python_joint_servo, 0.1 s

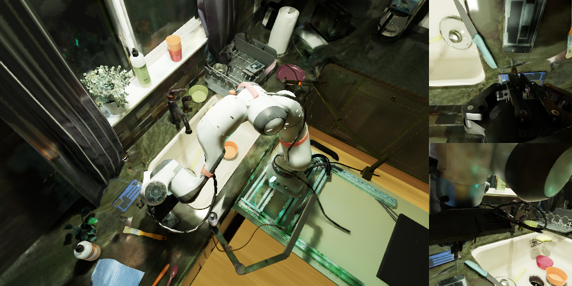R joints 34 25 28 -108 -48 132 91, 543 -400 110, -3 -41 -91, 100 -3 -2, 19. Camera 652 64 1182, -41 -32 -85, -62 79 0
arm.servo_j([0.592, 0.432, 0.486, -1.880, -0.833, 2.306, 1.595])
arm.gripper.move(0.019)

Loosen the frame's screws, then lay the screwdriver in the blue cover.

arm.servo_j([0.598, 0.443, 0.487, -1.876, -0.828, 2.310, 1.618])
arm.gripper.move(0.000)
